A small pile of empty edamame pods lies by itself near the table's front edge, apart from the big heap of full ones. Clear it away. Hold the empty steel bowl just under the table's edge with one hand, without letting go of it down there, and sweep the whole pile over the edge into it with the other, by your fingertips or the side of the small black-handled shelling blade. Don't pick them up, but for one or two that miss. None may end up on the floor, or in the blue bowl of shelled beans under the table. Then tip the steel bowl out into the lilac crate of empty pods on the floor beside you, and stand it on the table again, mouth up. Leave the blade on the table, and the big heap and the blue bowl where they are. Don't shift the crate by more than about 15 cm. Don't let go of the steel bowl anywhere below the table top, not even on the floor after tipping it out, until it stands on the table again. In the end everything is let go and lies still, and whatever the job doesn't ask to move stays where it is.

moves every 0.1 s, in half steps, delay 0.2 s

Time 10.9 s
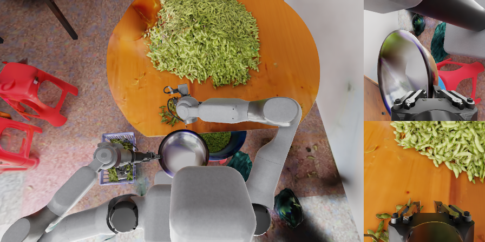C573 R492767368488582555598500522027e580666305 L474774283570571508430571491011e367698207

R471510533500506502500 L521572468494510501490
R471506533500508500500 L516574473494506501490
R471508533500508500500e470548519 L510576479
R475510532500506500500e479560516 L494568499494492501490
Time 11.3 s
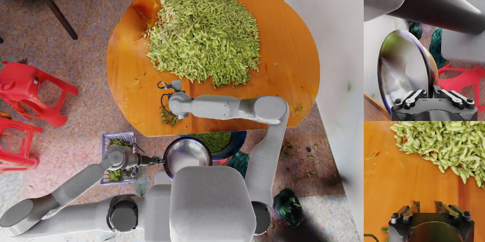C573 R487768373490583555598500518027e575673308 L478785279570571504429571496011e365695218

R478518526498506500500 L479558516494482501490
R483520518 L463536535498470500490
R493520511e495542506 L461516538498470500490
R501518506e504544504 L470506529496476500490
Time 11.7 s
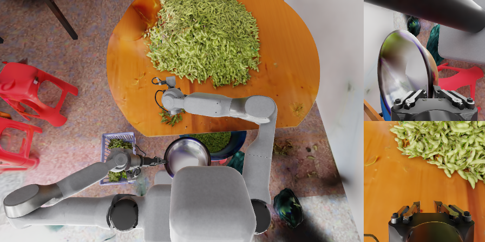C573 R481771379492583555599500514027e570682311 L475797283570571511430571488011e365693227

R502516500 L476504526498482500490
R502512500 L478502526500482500490
R504510502 L478502524500484500490
R502510500e504526502 L483502518498488500490
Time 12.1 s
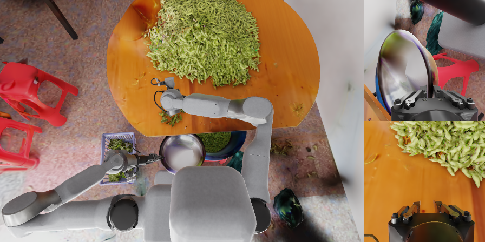C573 R481774379492583555599500514027e569687312 L470797289568571521433571477011e365694221

R504510502e504528502 L485502515498490500490
R502510500 L487502513498490500490
R504502502 L491502507498494500490
R502502502 L491502507500494502490
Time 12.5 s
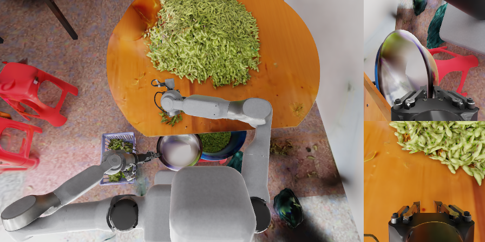C573 R481777378492583555599500514027e570690312 L468797292566570525435571472011e365694219

R502502502 L489502509500492502490
R502504502 L491500509498492500490
R502504502e502516500 L496500504
Re502514500
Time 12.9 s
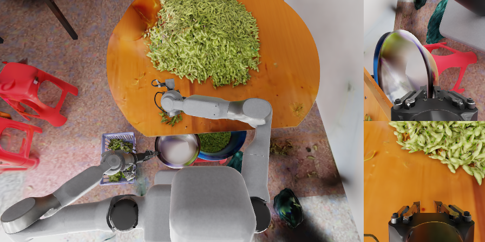C573 R481777379492583555599500514027e570691312 L466797294565571528436570469011e365694217

L498504500
R504498502 L498504498
R504498502
R504498502
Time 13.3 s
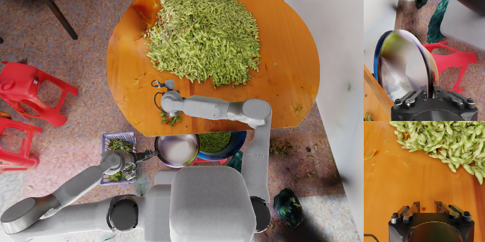C573 R481778378492583555599500514027e570693312 L466797295565571529436571469011e365694217

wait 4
R500504502
R500510502
R500514500
R500518498
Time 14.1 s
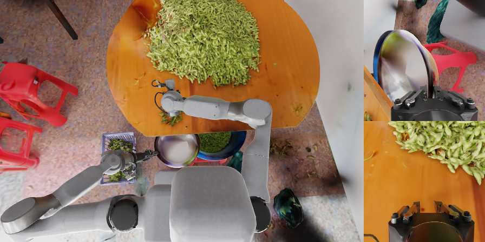C573 R481777379492583556599500514027e570693312 L466797294564571528436570468011e365694217

R500518498
R500518500
R500516500
R502520498
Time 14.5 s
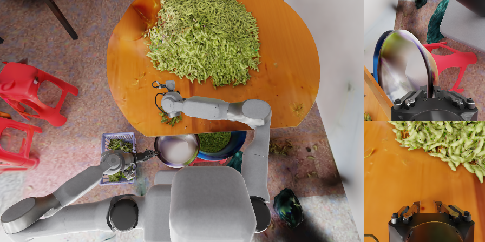C573 R481780379492583556599500514027e570694312 L466797294564571528436570468011e365694217

R502524496
R500500500500500500500
R500500500
hold
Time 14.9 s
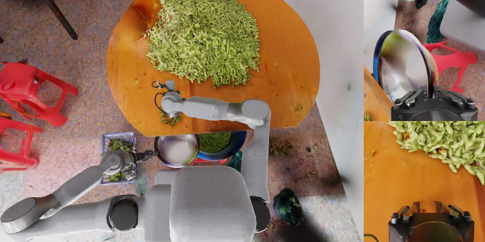C573 R481780380492582557599500514027e570695312 L466797294564571528436570468011e365694217

R500504500
R503502488
R504500476
R506500449
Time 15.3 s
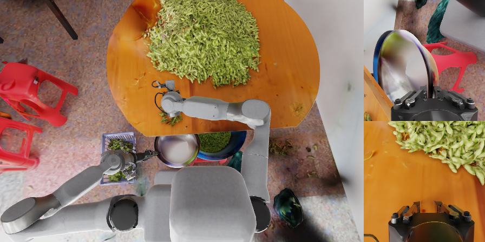C573 R481779379492582557599500514027e571694312 L466797294564571528436570468011e365694217

R508502431
R505504423
R507504423
R507506421
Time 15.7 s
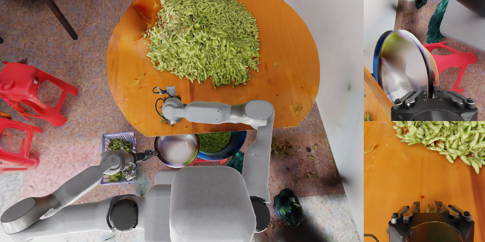C573 R482779369492582557599500513027e574694311 L466797294564571528436570468011e365694217

R508506425
R508506425e502474500
R509506423e500470500
R509506423
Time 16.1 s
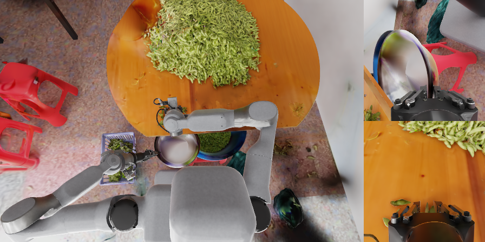C573 R484779356492582557599501513027e576693311 L466797294564571528436570468011e365694217

R507506423
R509504423
R510504427e484468501
R510506425e478458502
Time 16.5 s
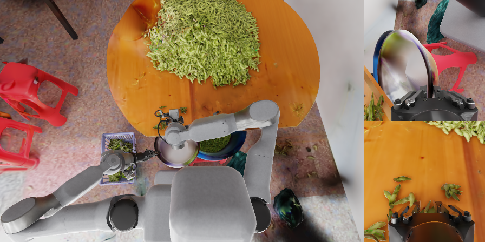C573 R486779340492582557599500513027e575689311 L466797294564571528436570468011e365694217

R510504427
R510504431
R506504453e478474502
R505504463e474466500
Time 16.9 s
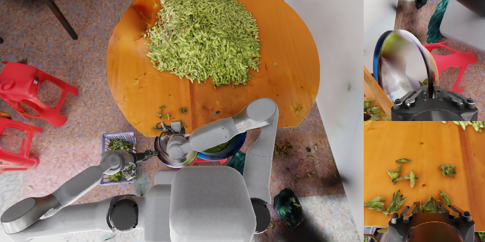C573 R488779328492582557599501513027e573684311 L466797294564571528436570468011e365694217

R507502465
R505504463
R506504471
R504502478
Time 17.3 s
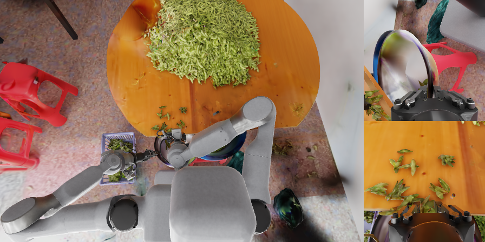C573 R489779320492582557599501513027e569680311 L466797294564571528436570468011e365694217

R502502480e484486499
R502504482e482484500
R503504484
R505504484
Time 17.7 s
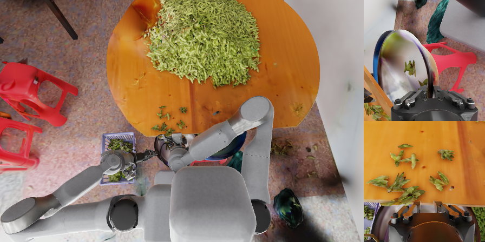C573 R489779316492582557599501513027e567679311 L466797294564571528436570468011e365694217

R505502486
R503502492
R502502496
hold
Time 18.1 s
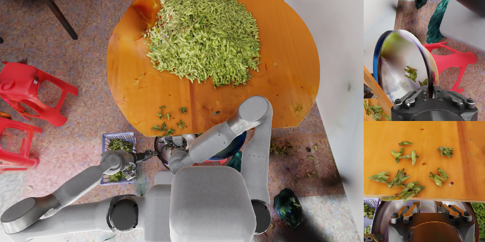C573 R489779314492582557599501514027e565678311 L466797294564571528436570468011e365694217

hold
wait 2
R503474512500500500512
R504446524500502500512
R500450524502502502509
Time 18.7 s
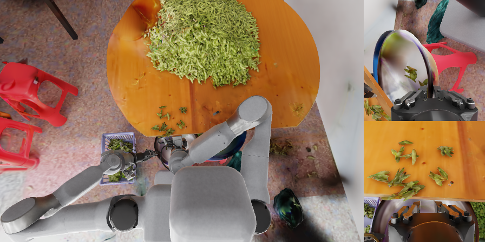C573 R490778314493583556599499514029e566677311 L466797294564571528436570468011e365694217

R504476542502504502489
R509492561500508500487
R511492577500510502490
R511494575500510502500
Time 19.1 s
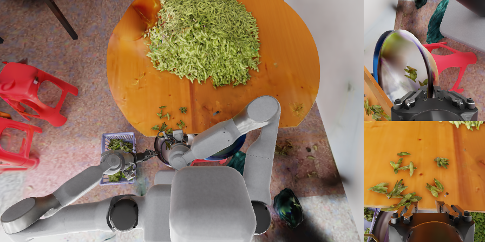C573 R491772322494582557599499511028e572674309 L466797294564571528436570468011e365694217

R513496577500510500500
R511498577500510500500
R513500579500510500500
R515502577500510500500
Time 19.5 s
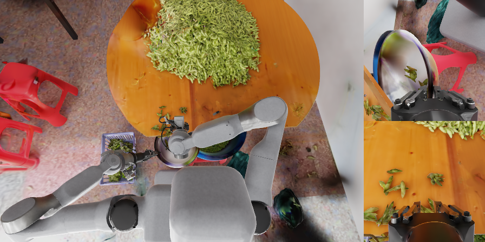C573 R493771336497582557600500506025e577675308 L466797294564571528436570468011e365694217

R517500577500512502500
R515500575500512502500
R515500577500510500500
R515502577500510500500e506526503
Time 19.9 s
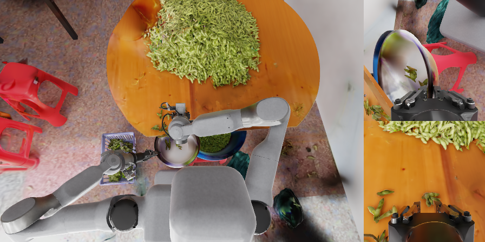C573 R496771349500582557600500500025e579676308 L466797294564571528436570468011e365694217

R513516561500508500500e505538506
R508530543500506500500
R503540514
R500542496
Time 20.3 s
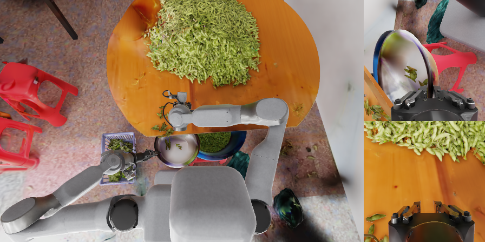C573 R498774363504582557600499494025e579680309 L466797294564571528436570468011e365694217

R499528462
R494510436e502512500
R491502424e500506500
R489502423
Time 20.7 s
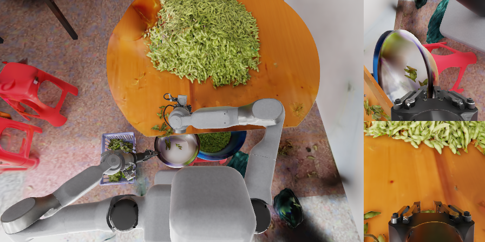C573 R499779357505582557600499493025e578684310 L466797294564571528436570468011e365694217

R491500424
R491500424
R494500426
R493500424e472478504
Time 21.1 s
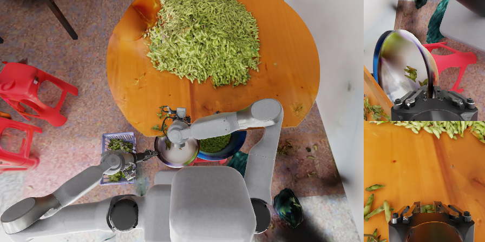C573 R498780343505582557600499493025e576684310 L466797294564571528436570468011e365694217

R494500426e468474505
R494500426
R495502424
R494500426
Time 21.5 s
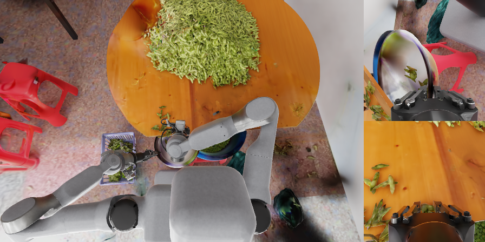C573 R497780327505582557600500493025e570681311 L466797294564571528436570468011e365694217

R495500442
R496500456
R491472489500498502513
R485446515500498502513e511458491
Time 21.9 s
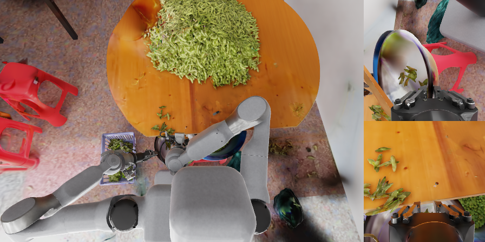C573 R496780315504582556600499493025e565680312 L466797294564571528436570468011e365694217

R486450523500500502510e511460491
R475474540502496502491 L498500500
R467490557500492502489 L494498501
R464492569500492502492 L494498501
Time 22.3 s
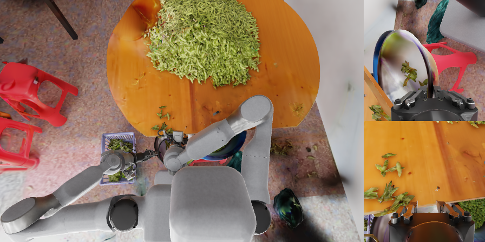C573 R494773317503583556600499495036e565675311 L466797294564571528436570468011e365694217

R466496569500492500500 L484500501
R466498569500492500500 L474500500
R464498567500492502500 L468500501
R464498567500492502500 L468498503
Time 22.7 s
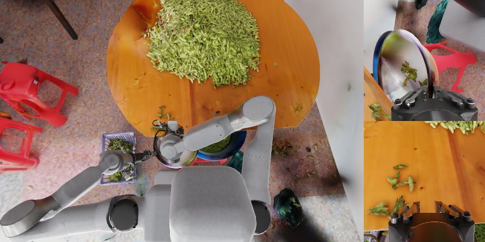C573 R487772329499583556600499503027e567676311 L463797294565571528436570468011e366695214

R466498569500492502500 L468498501
R464498569500492502500e498526504 L468500501
R464498571502492502500e497532506 L470500501
R464500569500492502500 L468500501
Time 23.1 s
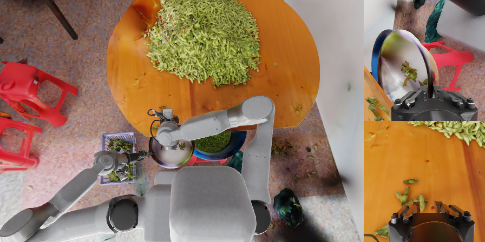C573 R479771344494583556599499511027e566678311 L457797294565571528436570468011e367696207

R464498569500492502500 L468500501
R464496571500494502500 L480500500
R466498569500492500500e486534505 L492500501
R473514555502494500500e491548507
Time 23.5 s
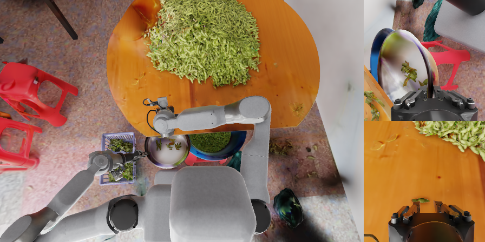C573 R472772355491583555598500517027e565682312 L452797294564571528436570468011e368697203

R483532538500498502500 Le497486508
R491542509 Le497484510
R504540496
R509528461e512528499
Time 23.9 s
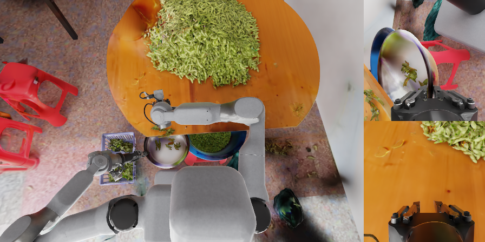C573 R468776365488582555598500521027e563689313 L451797293564571528436570468011e368696203

R513510437e520518498
R510500425
R510500425
R513500425
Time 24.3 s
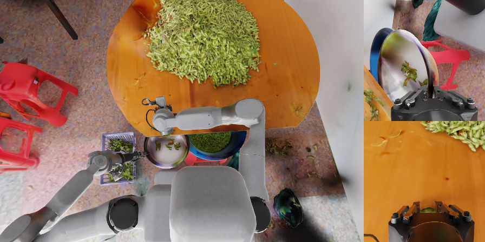C573 R470780355489583555598499521027e564692313 L451797293564571528436570468011e368695204

R514500427 Le499488508
R514502427 Le497486508
R515502424e496474500
R515502424e490468499
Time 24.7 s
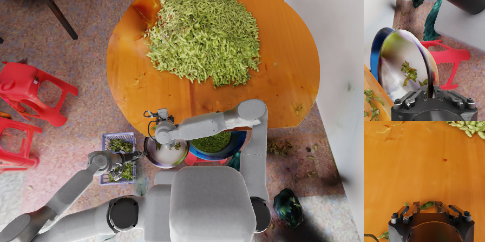C573 R473779340488582555598500521027e566691313 L451797294564571528436570468011e368694204

R515502424
R514502431
R511504441
R510504451e482472500
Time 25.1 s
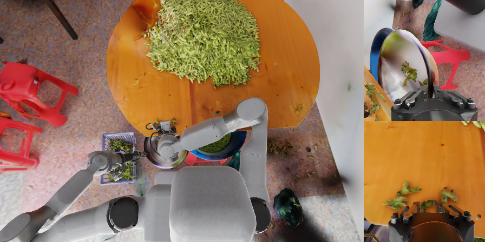C573 R476779326488582556598500520027e564687313 L451797293564571528436570468011e368694205

R508504471e482466500
R508504475
R508504477
R506504473
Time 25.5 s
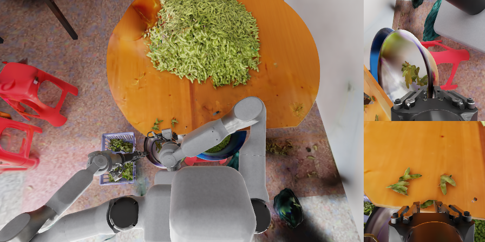C573 R477779320488582556598500521027e561683312 L451797294564571528436570468011e368694205

R506504479e488484499
R504502480e488482499
R505502484
R503500486
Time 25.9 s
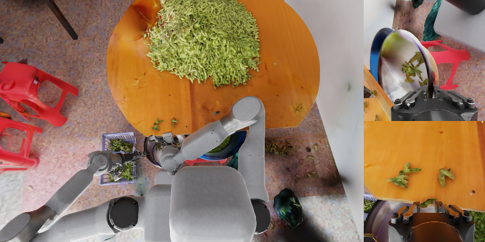C573 R478780315488583555598500521027e560682312 L451797294564571528436570468011e368694205

R503500486
R501500490
hold
hold
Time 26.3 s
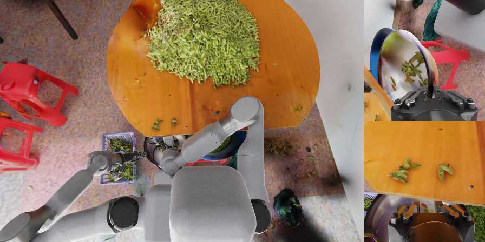C573 R479780313488583555598500521027e559681312 L451797294564571528436570468011e368694205

hold
hold
hold
hold
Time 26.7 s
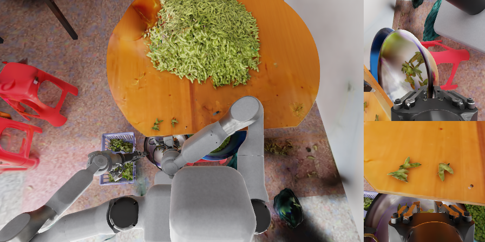C573 R479780313488583555598500521027e559681312 L451797294564571528436570468011e368694205

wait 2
R501470514500500500511
R504440528500502500511
R507448554500504502486
R510478567500506502481
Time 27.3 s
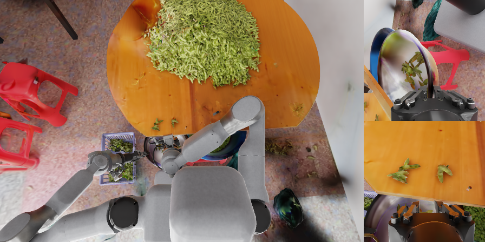C573 R480774315489583555598499521036e562679312 L451797294564571528436570468011e368694205

R515494575500508502485
R515496575500508500500
R517498577500510500500
R515498577500510500500
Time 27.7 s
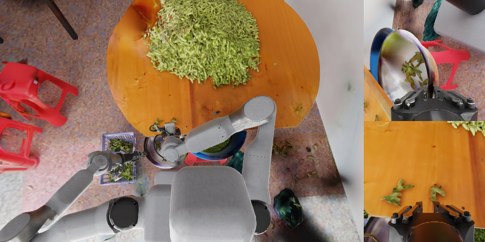C573 R482772328490583555598500518017e569677311 L451797294564571528436570468011e368694205

R517504575500508500500
R516506573500508502500
R512534549500506500500
R506556524
